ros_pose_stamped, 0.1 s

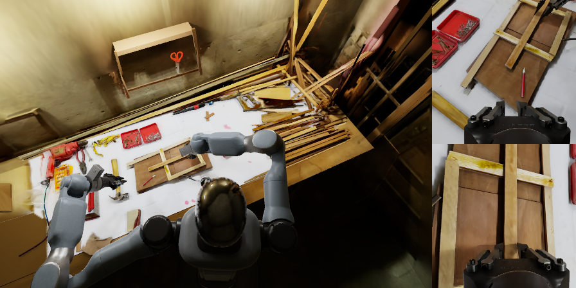R 501 204 41, 23 34 -91, 82 44 37, 23. L 290 496 153, 41 -29 -87, -60 -80 -1, 21. Camera -126 6 1345, 48 2 -88, 4 -100 0
right_pose: {position: {x: 0.5014, y: 0.2040, z: 0.0414}, orientation: {x: 0.487, y: 0.847, z: 0.210, w: 0.016}}
right_gripper: {position: 0.0233}
left_pose: {position: {x: 0.2901, y: 0.4957, z: 0.1526}, orientation: {x: 0.917, y: -0.304, z: 0.247, w: 0.079}}
left_gripper: {position: 0.0209}

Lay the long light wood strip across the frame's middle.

right_pose: {position: {x: 0.5010, y: 0.2051, z: 0.0416}, orientation: {x: 0.484, y: 0.849, z: 0.212, w: 0.014}}
right_gripper: {position: 0.0387}
left_pose: {position: {x: 0.2901, y: 0.4954, z: 0.1526}, orientation: {x: 0.916, y: -0.304, z: 0.248, w: 0.079}}
left_gripper: {position: 0.0219}
